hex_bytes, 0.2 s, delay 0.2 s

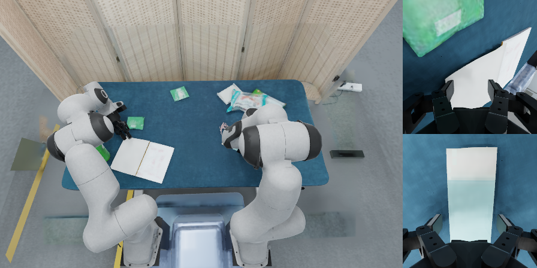R 231 1192 552, 0 100 0, -42 0 -91, 80. L -414 1174 594, 47 67 -58, 71 -68 -21, 51. Camera 1211, 0 89 46, 100 0 0

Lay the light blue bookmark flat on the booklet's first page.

80180184E8008008000F180080080080080080064C
